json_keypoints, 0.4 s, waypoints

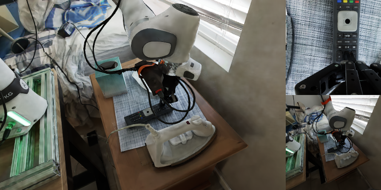R 453 -133 43, -21 6 -98, 2 100 6, 0. Camera 280 -498 542, 19 65 -73, 90 -41 -13
{"arm": {"points": [478.7, -140.3, 160.1, 453.2, -142.7, 42.4, 453.5, -122.7, 43.7]}}

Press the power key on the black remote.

{"arm": {"points": [488.1, -143.4, 174.2, 463.0, -148.9, 56.6, 463.3, -128.9, 57.3]}}
